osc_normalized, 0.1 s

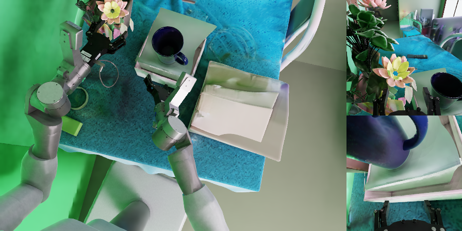R 536 102 47, 63 49 -60, 5 -80 -60, 70. L 575 241 262, 96 -11 -24, -12 -99 0, 70. Camera 304 -74 968, 16 8 -98, 41 -91 -1

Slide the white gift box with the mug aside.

[0.013, -0.003, -0.001, -0.012, -0.003, 0.010, -1.00, 0.000, 0.000, 0.000, 0.000, 0.000, 0.000, -1.00]
